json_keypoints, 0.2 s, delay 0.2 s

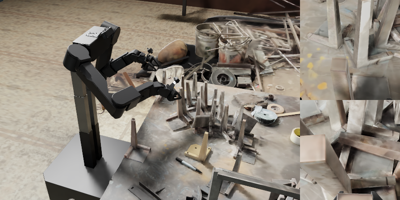R 535 36 168, 60 57 -56, 68 -73 -1, 21. L 308 267 209, 91 2 -41, 2 -100 0, 63. Camera 923 -1520 1234, -29 77 -56, 94 35 0
{"right": {"points": [463.0, -31.9, 235.9, 521.3, 51.1, 168.6, 549.3, 21.0, 168.3]}, "left": {"points": [198.3, 264.0, 257.9, 308.7, 225.1, 208.7, 306.8, 308.2, 208.7]}}

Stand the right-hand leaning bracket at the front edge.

{"right": {"points": [463.9, -33.1, 234.8, 530.0, 41.6, 167.3, 543.5, 26.8, 167.1]}, "left": {"points": [198.3, 264.0, 257.9, 308.7, 224.4, 208.6, 306.8, 308.7, 208.7]}}
